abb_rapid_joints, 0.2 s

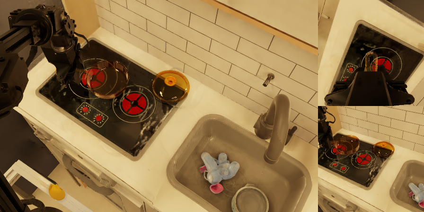R joints 32 14 19 2 53 -83, 272 170 62, 3 2 -100, 92 39 3, 22. Camera 41 -176 601, 41 26 -87, 53 -85 0
MoveAbsJ [32.0,13.7,19.4,2.2,53.3,-83.3], vmax, fine, tool0;
g_MoveTo 22.1;

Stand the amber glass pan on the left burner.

MoveAbsJ [37.8,22.3,10.3,2.1,56.1,-78.4], vmax, fine, tool0;
g_MoveTo 0.0;
